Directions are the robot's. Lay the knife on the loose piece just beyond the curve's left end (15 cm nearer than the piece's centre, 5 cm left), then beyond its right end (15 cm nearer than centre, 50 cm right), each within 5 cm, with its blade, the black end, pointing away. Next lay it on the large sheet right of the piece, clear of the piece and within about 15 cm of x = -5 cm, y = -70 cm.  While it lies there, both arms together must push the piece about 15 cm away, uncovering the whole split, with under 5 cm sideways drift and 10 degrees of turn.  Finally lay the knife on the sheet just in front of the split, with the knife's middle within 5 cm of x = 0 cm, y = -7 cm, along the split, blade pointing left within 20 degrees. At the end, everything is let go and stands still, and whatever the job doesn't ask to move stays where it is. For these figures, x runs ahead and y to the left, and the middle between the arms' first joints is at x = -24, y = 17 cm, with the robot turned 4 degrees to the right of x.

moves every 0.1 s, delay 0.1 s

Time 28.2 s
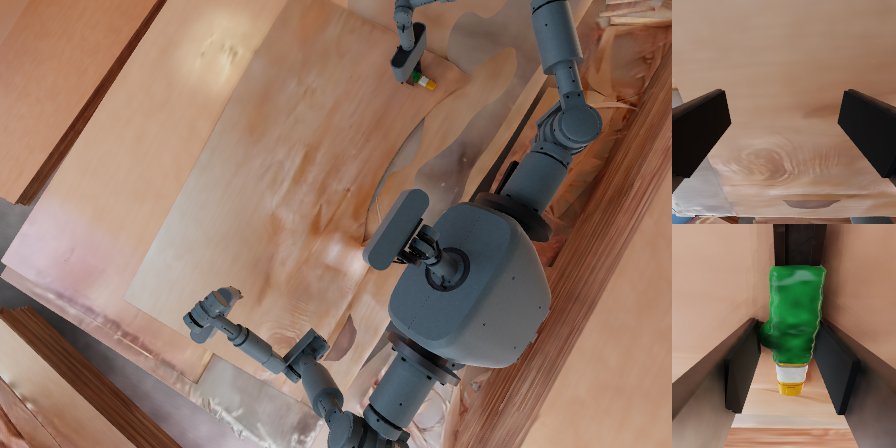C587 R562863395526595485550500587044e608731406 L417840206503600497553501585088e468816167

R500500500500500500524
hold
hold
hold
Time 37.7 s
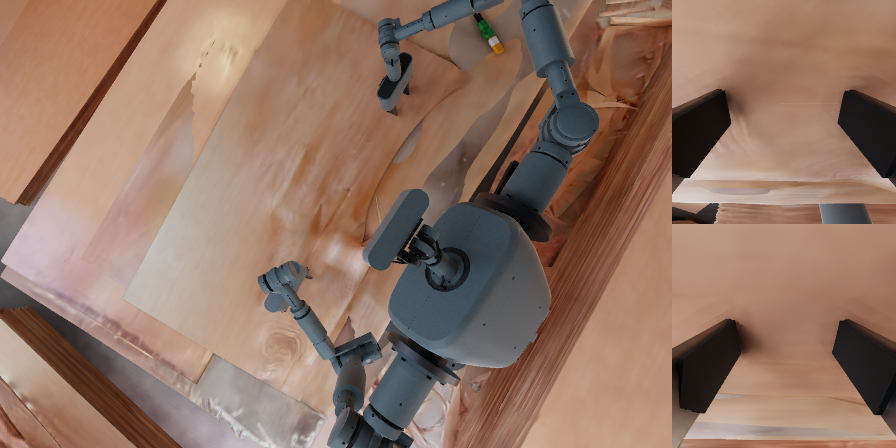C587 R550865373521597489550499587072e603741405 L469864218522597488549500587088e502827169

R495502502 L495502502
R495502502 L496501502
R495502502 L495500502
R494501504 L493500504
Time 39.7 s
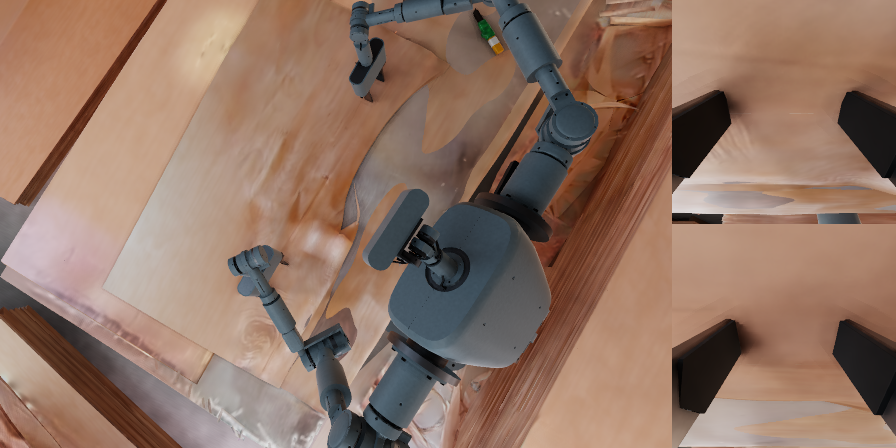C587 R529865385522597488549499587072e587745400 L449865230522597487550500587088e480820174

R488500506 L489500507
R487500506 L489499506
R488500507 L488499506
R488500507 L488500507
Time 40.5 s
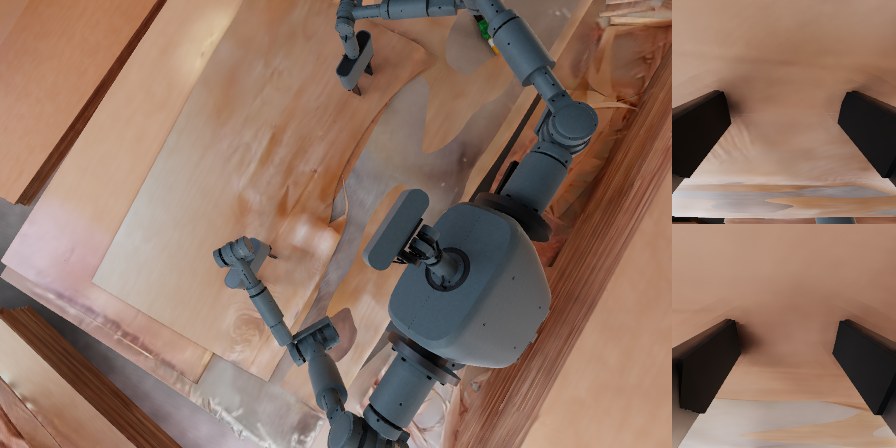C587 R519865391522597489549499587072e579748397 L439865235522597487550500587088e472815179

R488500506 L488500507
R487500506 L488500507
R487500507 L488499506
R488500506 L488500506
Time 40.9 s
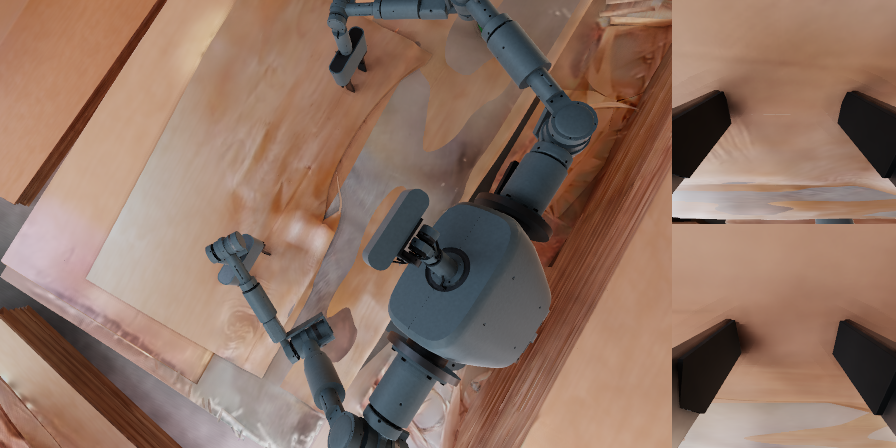C587 R514865394522597489549499587072e574749394 L434865238522597487550500587088e469813181

R489500505 L489500506
R498477500 L498475501
R506453496 L506451496
R519452506 L510451490
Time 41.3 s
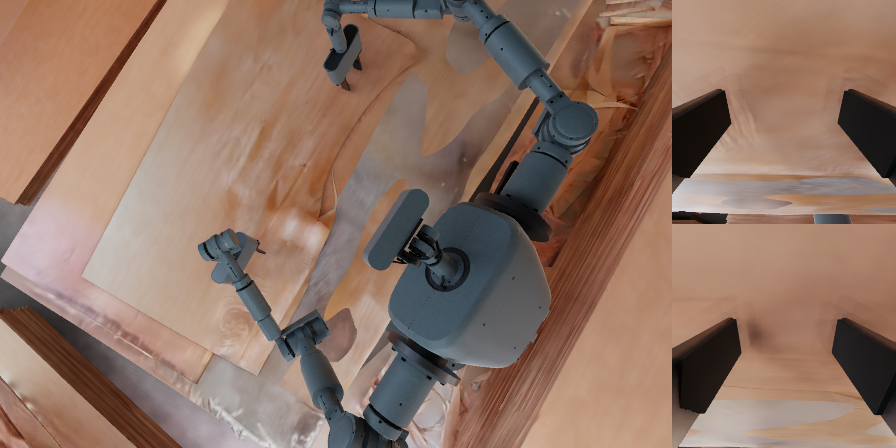C587 R511859393522597488549500587072e573747394 L431858238521597487549501587088e466810183

R532460514 L515455483
R521479510 L509475489
R505495504 L501495499
hold
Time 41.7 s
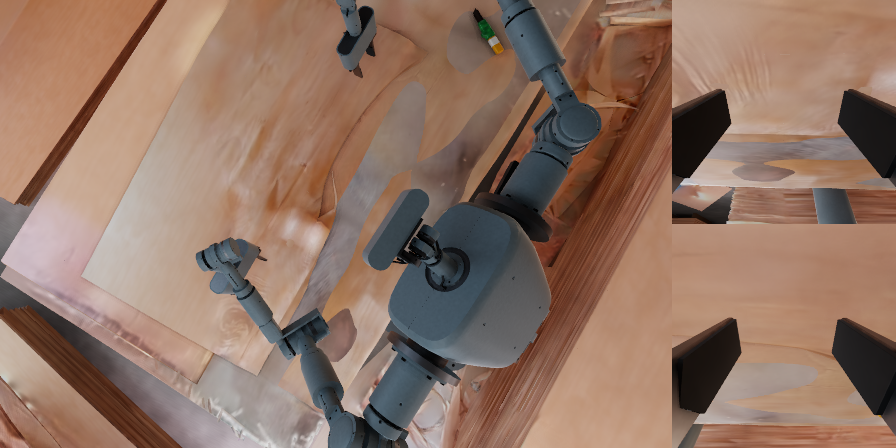C587 R520845398521597489549499587072e585737400 L435842233521597487549501587088e466810185

R500501500 L500501500
R500500500 L500500500
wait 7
R504501505e504500502
R514503517501503501500e516498506
R529504531502506502500e531495511
R546505544503507502500e547492514
R561506552504509503500e560490513
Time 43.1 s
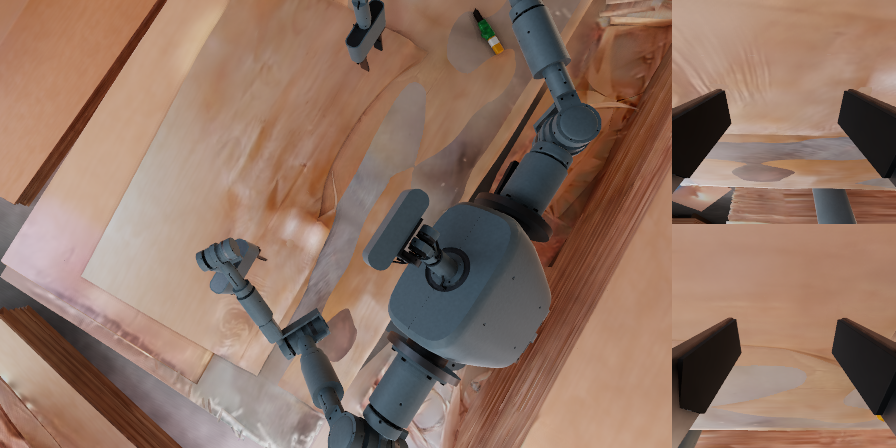C587 R529847406519598489554499584072e594736403 L435843233521597487549501587088e466810185

R574507553504511504500e571489510
R585507551504512503500e578489505
R593506544504513503500e582489497
R597506534504513504500e584488489
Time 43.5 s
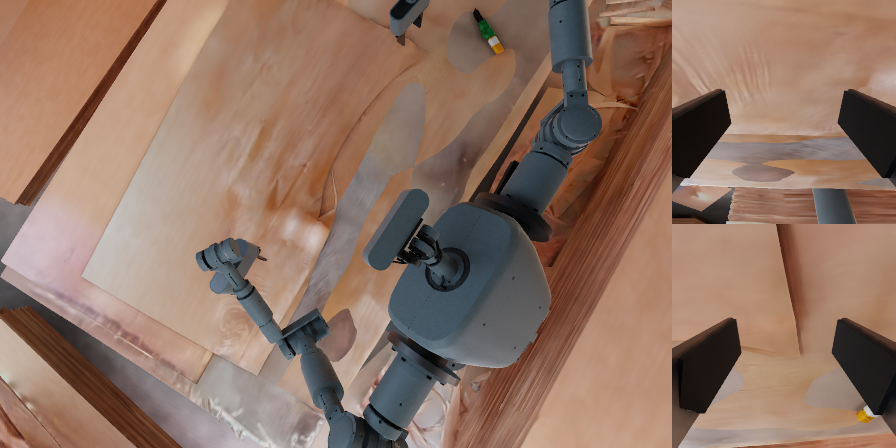C587 R561850428512599493567497574072e624731406 L435843233521597487549501587088e466810185

R597506524504513504500e582488481
R593506513503513504500e576490475
R585505504503512504500e568492471
R574504498502511503500e558493470
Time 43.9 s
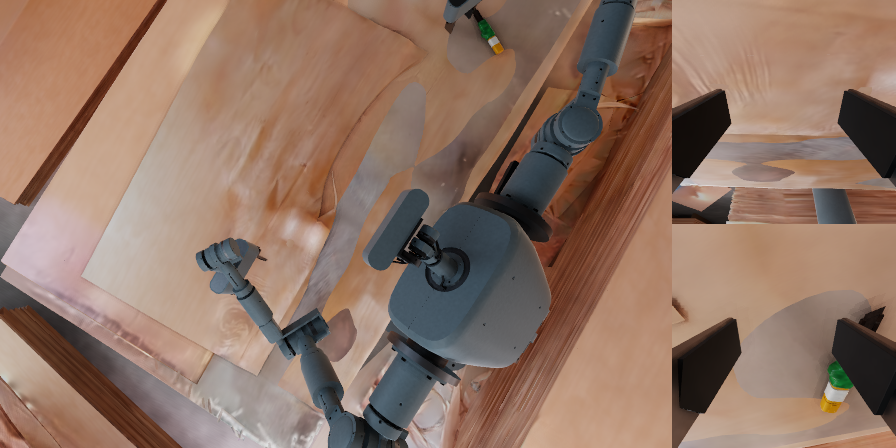C587 R601853437504600498580498560072e657727398 L435843233521597487549501587088e466810185

R559504493501509502500e545495472
R543503493502507502500e533496478
R526502494501504501500e520497486
R509500498e507500495
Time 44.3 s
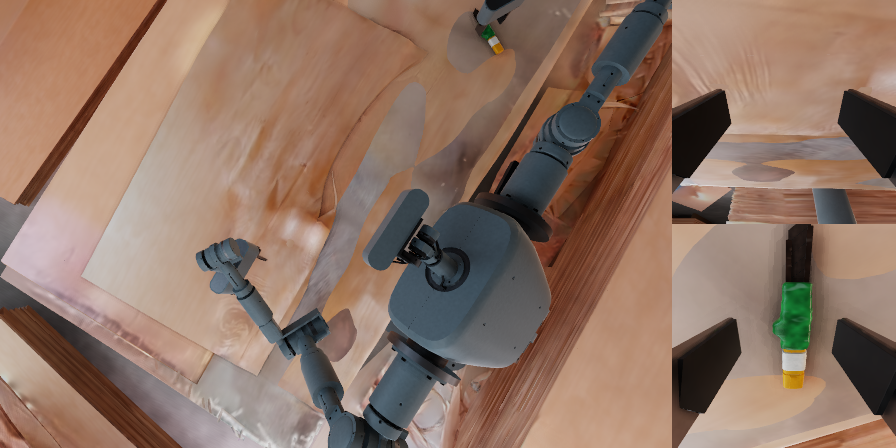C587 R624854434501600500587499550072e675724387 L435843233521597487549501587088e466810185

hold
hold
hold
hold
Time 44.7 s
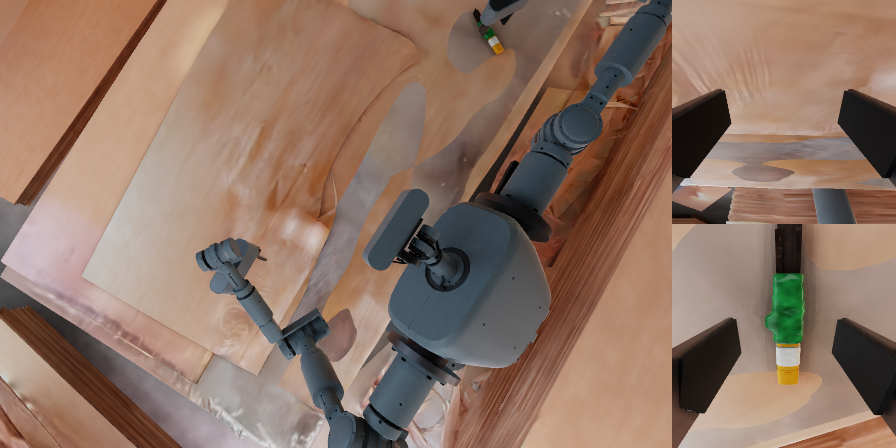C587 R625854434500600500587500549072e677724386 L435843233521597487549501587088e466810185

R500506500
R499512500
R500514500
R500514500
R500514500
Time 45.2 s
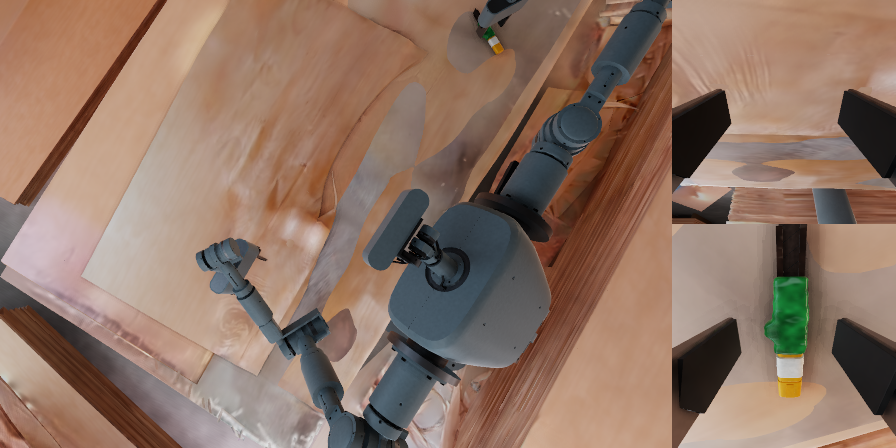C587 R625859435500600500587500549072e674724388 L435843233521597487549501587088e466810185

R499514500
R499514499
R500510499
R501504500500499500460
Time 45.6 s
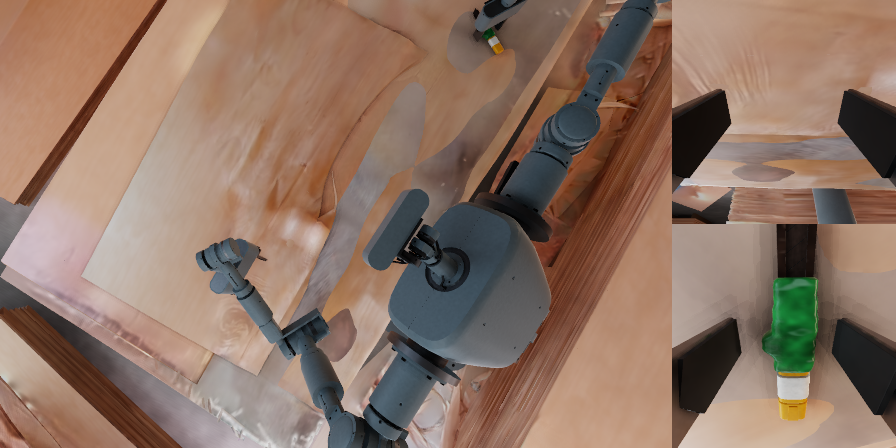C587 R624864435500600500587500549072e670725391 L435843233521597487549501587088e466810185

R501501500500499500460
R500500500500500500460
R500500500500500500460
R500500500500500500460
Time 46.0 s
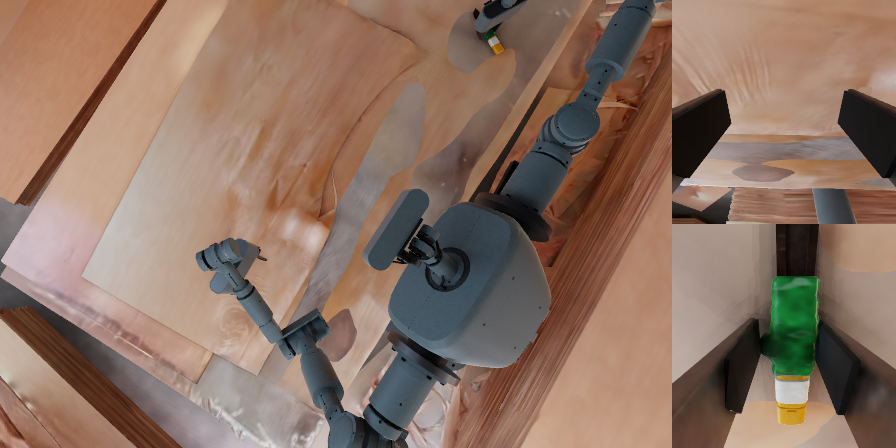C587 R624865435500600500586500550040e669725391 L435843233521597487549501587088e466810185

R500500500500500500460
R498478497
R495456493
R484457482501493501490
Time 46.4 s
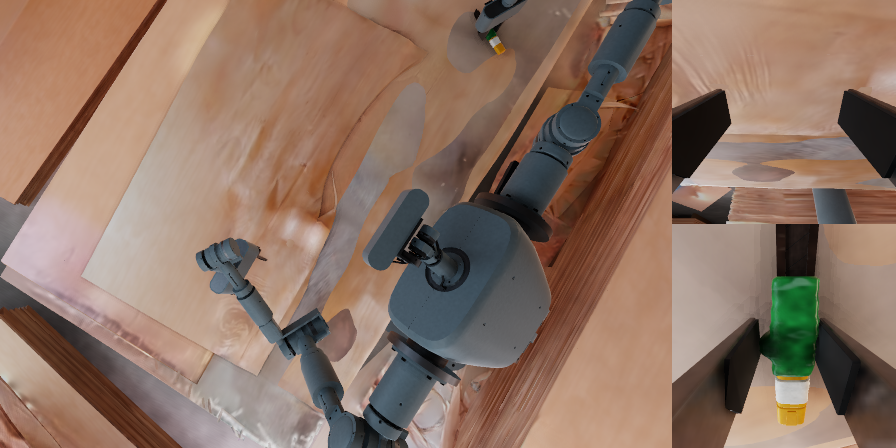C587 R624859433501600499586499551040e672725389 L435843233521597487549501587088e466810185

R476465468501486501490
R484481481500491501490
R495495498
hold
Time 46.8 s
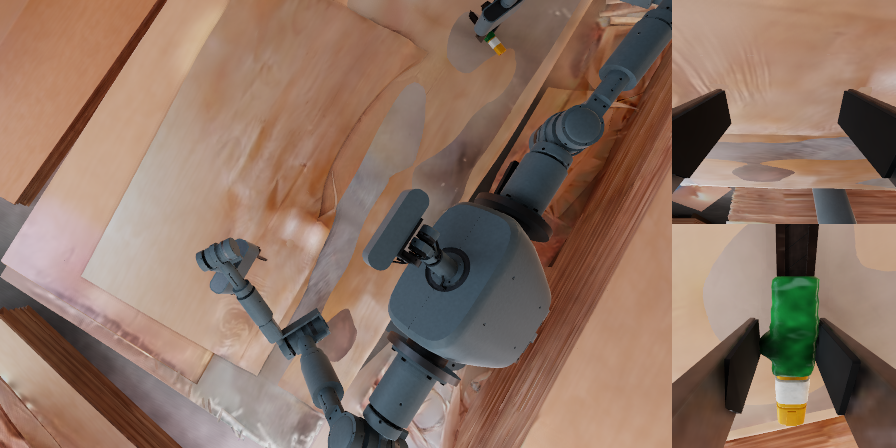C587 R617847424500600500579500561040e680725383 L435843233521597487549501587088e466810185

hold
hold
R496500498500498500490e497500502
R484502493500492498490e488500510
R469504486500484496490e474500520
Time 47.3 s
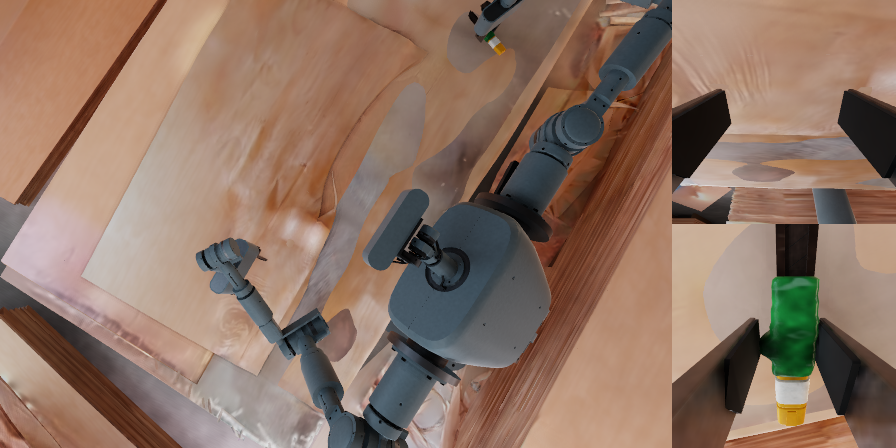C587 R616848424501600500577499564040e678725385 L435843233521597487549501587088e466810185

R454506478499477495490e462502527
R446510467498471494490e449505532
R438511456499465494490e438507533
R433513446499461494490e428512531
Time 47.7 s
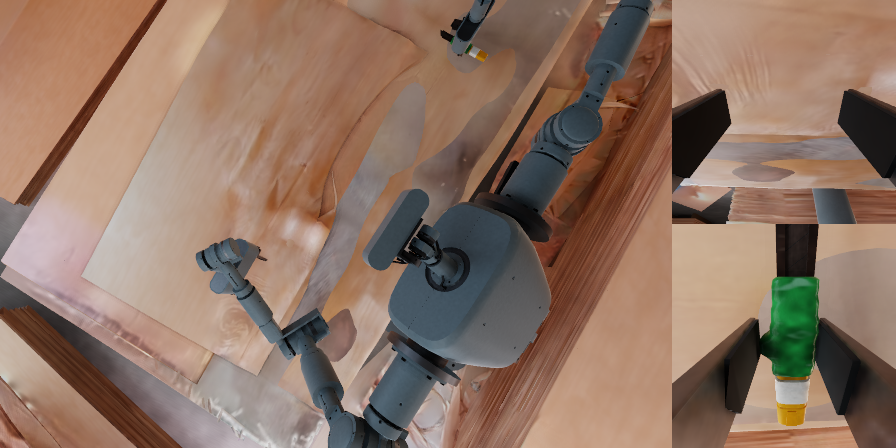C587 R596851413509600500548495588040e661727396 L435843233521597487549501587088e466810185

R433516433498459495490e420518526
R436516421497457496490e416523518
R441514412496456498490e414528509
R448513405496458500490e416532500
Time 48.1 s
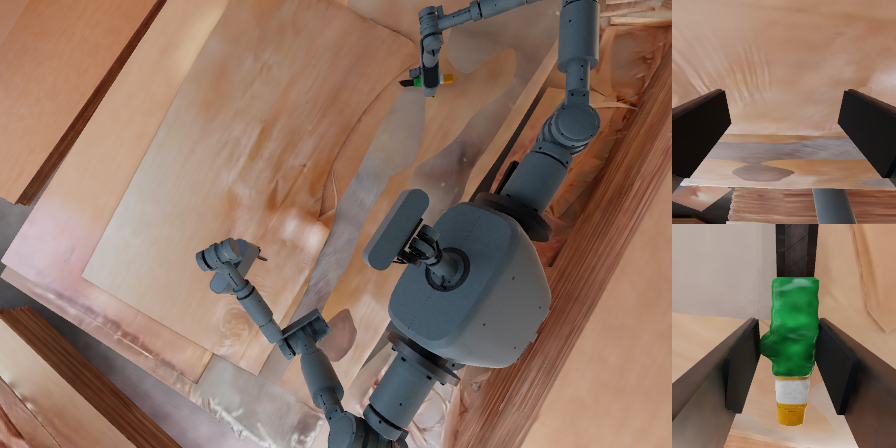C587 R568857383514599505486497599040e627735405 L435843233521597487549501587088e466810185

R457509401495460502490e419534491
R465505400494463503490e426534483
R474501406495467504490e434533478
R481498415495471505490e445529476
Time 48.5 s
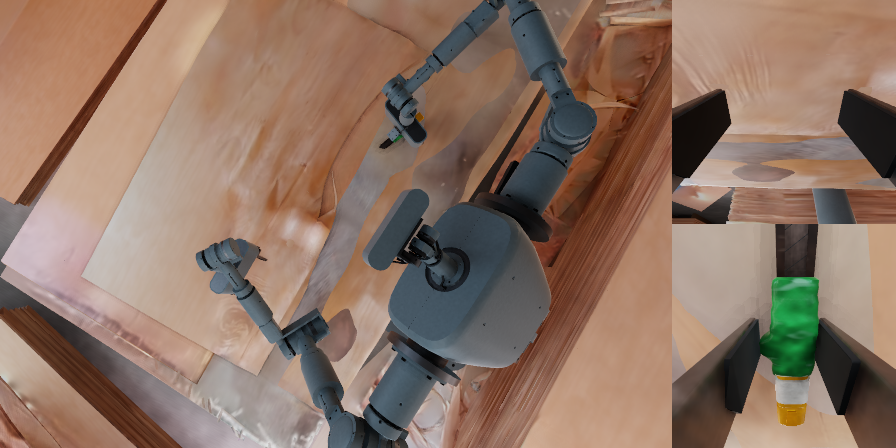C587 R550860341508600506433501574040e595749402 L435843233521597487549501587088e466810185

R488496429495477505490e457523477
R494495447496484504490e470516482
R497496470497491502490e483509489
R499498489499497500490e495503496
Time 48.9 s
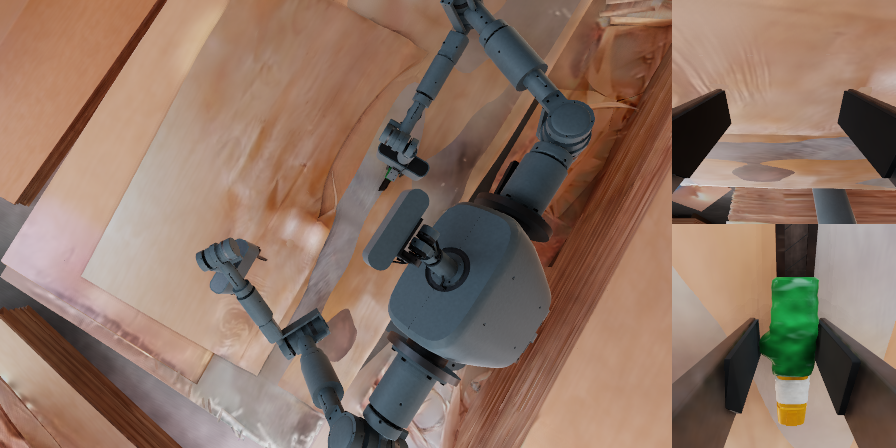C587 R546858314500600500414500550040e577758393 L435843233521597487549501587088e466810185

hold
hold
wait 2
R500506500
R500512500
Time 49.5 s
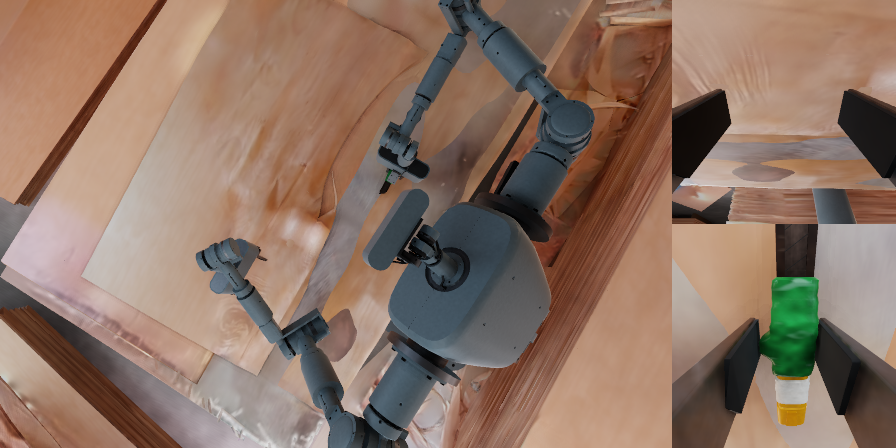C587 R545858313500600500413500549040e576759392 L435843233521597487549501587088e466810185

R500514500
R501514499
R501512500
R500506500500499500533
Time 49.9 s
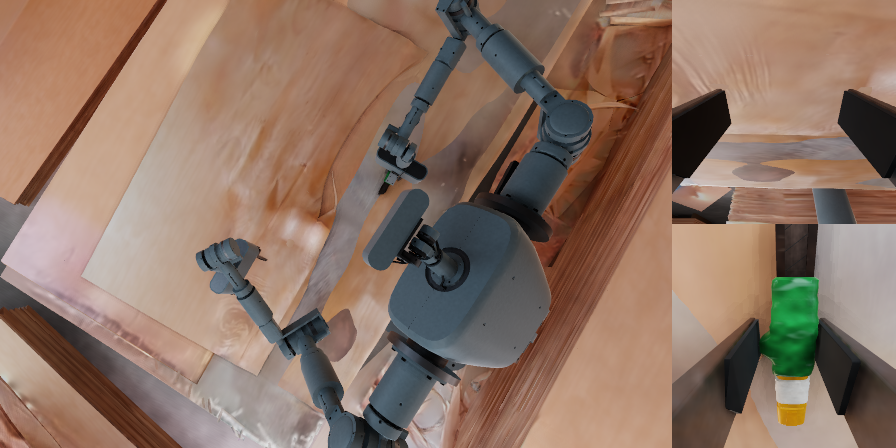C587 R545864313500600500413500550040e576762391 L435843233521597487549501587088e466810185

R500501500500500500533e497495500
R500500500500500500524e498495501
hold
hold
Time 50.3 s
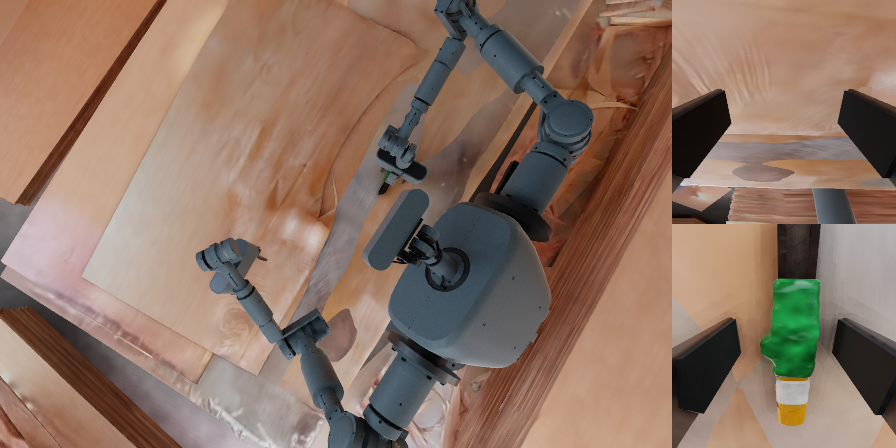C587 R545865313500600500413500549073e576761391 L435843233521597487549501587088e466810185

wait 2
R500476500
R500452500
R501446507
R505448514
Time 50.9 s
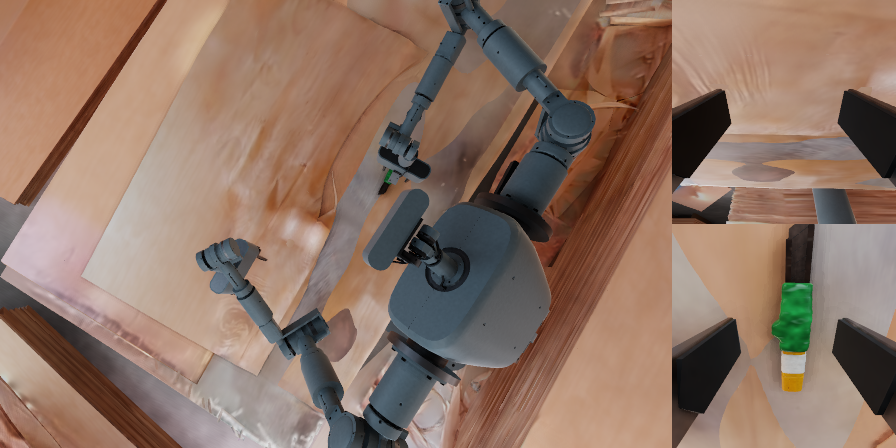C587 R546852313501600500412501548073e575755393 L435843233521597487549501587088e466810185

R502471509e507472509
R498494503e500488502
R500500501
hold
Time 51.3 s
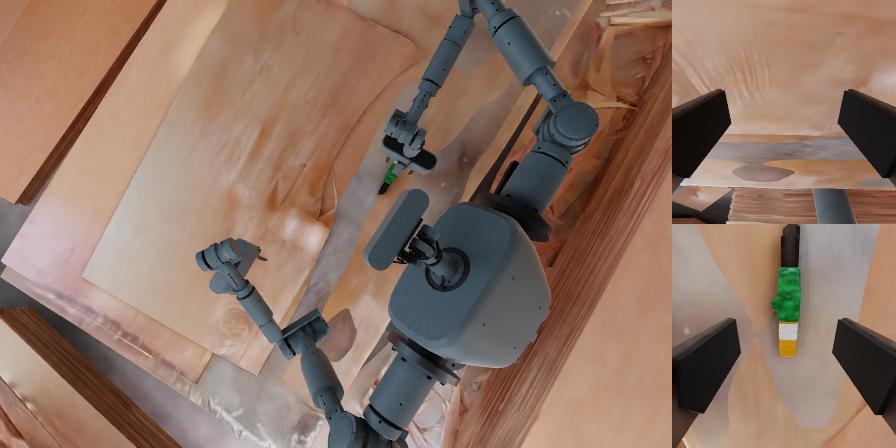C587 R547842317500600500413500549073e577745396 L435843233521597487549501587088e466810185

hold
hold
hold
hold
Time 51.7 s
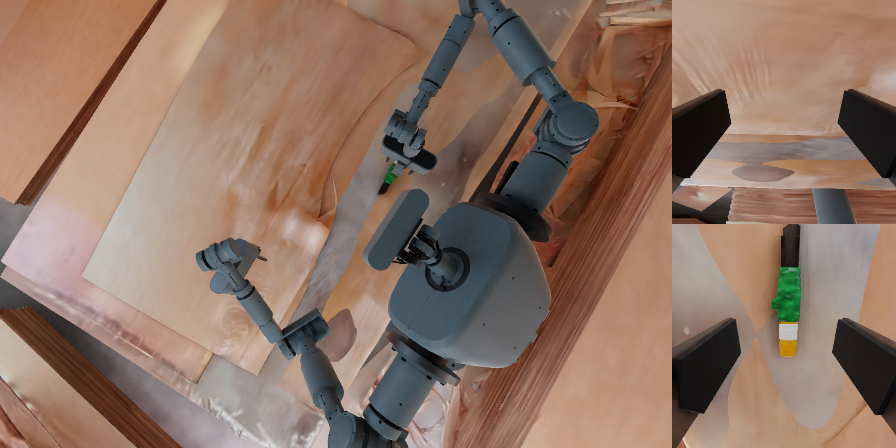C587 R547842317500600500413500549073e577745396 L435843233521597487549501587088e466810185

hold
hold
hold
hold
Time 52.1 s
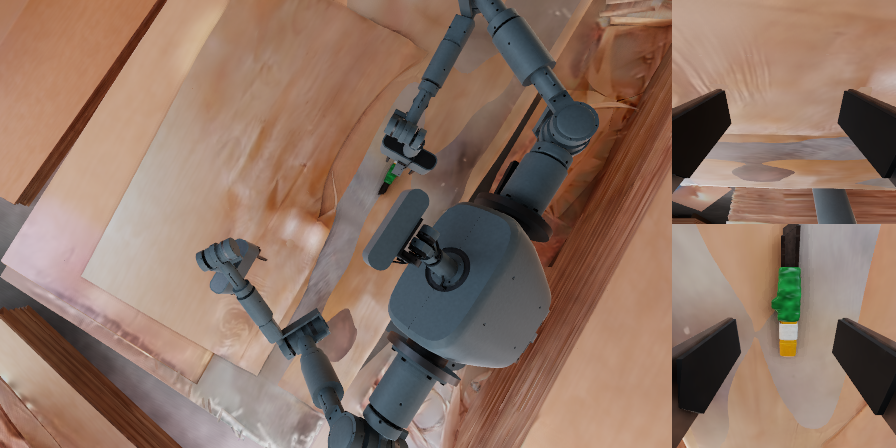C587 R547842317500600500413500549073e577745396 L435843233521597487549501587088e466810185

hold
hold
hold
hold
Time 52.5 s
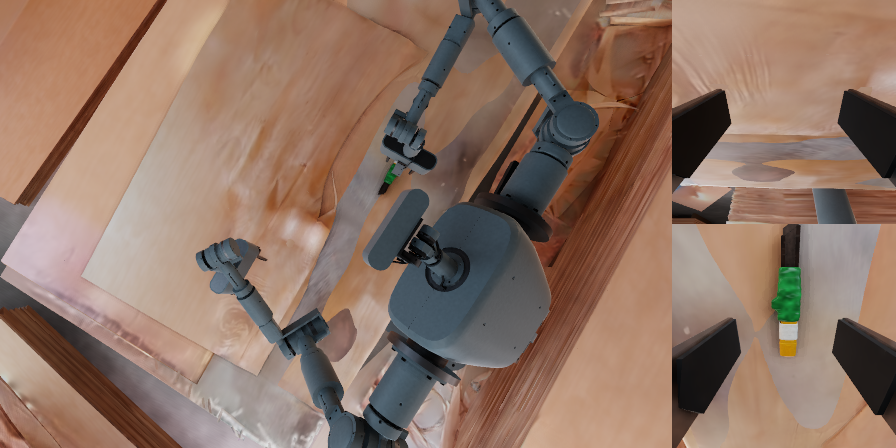C587 R547842317500600500413500549073e577745396 L435843233521597487549501587088e466810185

done
